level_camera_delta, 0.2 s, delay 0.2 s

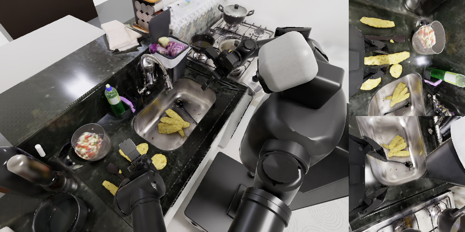R 198 759 753, -22 94 26, 76 0 65, 92. L -177 778 300, -36 80 48, 76 -5 65, 36. Camera 822, 0 81 58, 100 1 0

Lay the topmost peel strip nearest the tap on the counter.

R500500500500500500501 L491502485498499499464
